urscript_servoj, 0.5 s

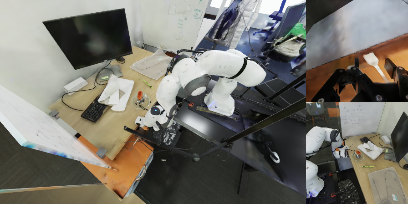R joints 53 70 -6 -104 -27 203 17, 381 509 -139, 21 39 -90, -88 48 0, 56. Camera 119 695 801, 31 -48 -82, -83 -55 0
servoj([0.9189, 1.2280, -0.1087, -1.8073, -0.4762, 3.5367, 0.3044])
rq_move(93)

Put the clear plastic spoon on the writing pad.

servoj([0.8953, 1.2482, -0.0914, -1.7745, -0.4923, 3.5231, 0.2845])
rq_move(94)
